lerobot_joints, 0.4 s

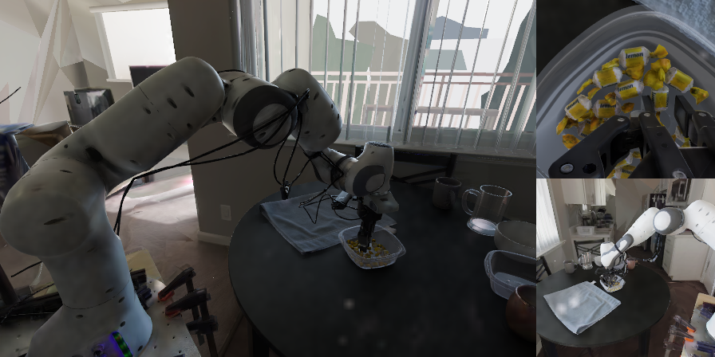R joints -12 57 9 -80 -11 137 69, 718 -59 14, 0 0 -100, 92 39 0, 26. Camera 35 -514 601, 51 75 -41, 82 -57 -1
{"j1.pos": -12.1, "j2.pos": 57.3, "j3.pos": 9.5, "j4.pos": -80.4, "j5.pos": -10.9, "j6.pos": 137.2, "j7.pos": 68.9, "grip.pos": 30}

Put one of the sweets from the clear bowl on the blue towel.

{"j1.pos": -12.1, "j2.pos": 56.6, "j3.pos": 9.4, "j4.pos": -81.1, "j5.pos": -10.9, "j6.pos": 137.2, "j7.pos": 68.9, "grip.pos": 30}
